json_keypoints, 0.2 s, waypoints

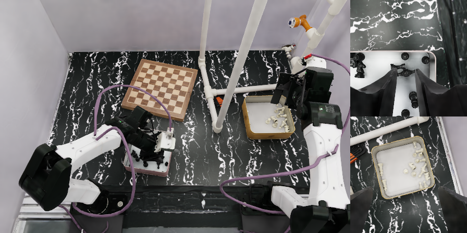R 294 -356 276, 78 -20 -59, -23 -97 3, 92. L 159 82 85, -14 -70 -70, -98 18 3, 25. Camera -188 22 969, 51 1 -86, 1 -100 -1
{"right": {"points": [200.3, -332.2, 347.0, 307.1, -302.0, 274.9, 281.6, -410.7, 278.0]}, "left": {"points": [176.1, 165.4, 169.7, 136.9, 85.8, 85.8, 181.3, 77.9, 84.7]}}

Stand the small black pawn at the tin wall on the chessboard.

{"right": {"points": [200.4, -332.1, 347.0, 307.1, -301.8, 274.9, 281.7, -410.5, 278.1]}, "left": {"points": [173.7, 158.2, 145.9, 137.2, 78.3, 61.3, 180.8, 71.5, 60.4]}}
